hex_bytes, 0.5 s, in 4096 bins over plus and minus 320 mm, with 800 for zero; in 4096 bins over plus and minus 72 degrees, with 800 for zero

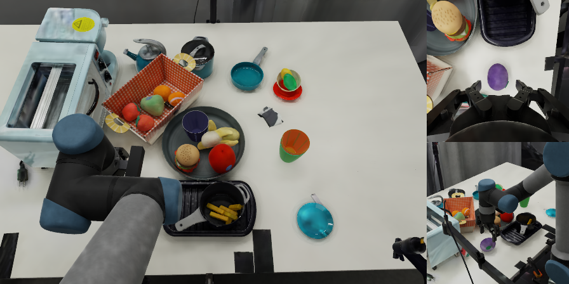R -231 723 241, 0 100 0, -7 0 -100, 85. Camera 811, 0 89 46, 100 0 0

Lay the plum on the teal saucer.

7FE7FE8D08008008000D2
